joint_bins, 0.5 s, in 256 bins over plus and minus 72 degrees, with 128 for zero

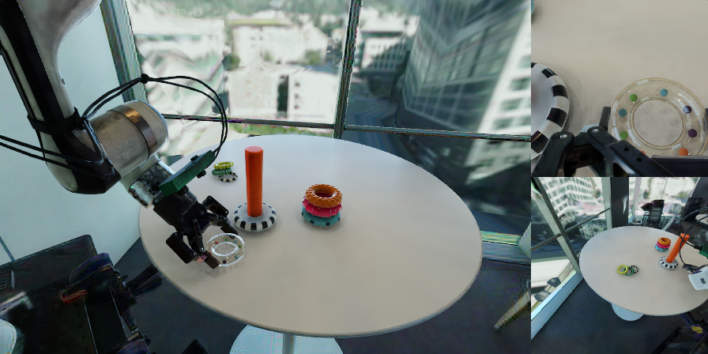R joints 14 15 -3 -154 -103 135 -12, 410 -55 21, 42 -64 -64, -84 -54 -1, 83. Camera 212 -419 417, 55 68 -48, 78 -63 1

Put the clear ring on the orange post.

129 88 128 126 161 128 73 124
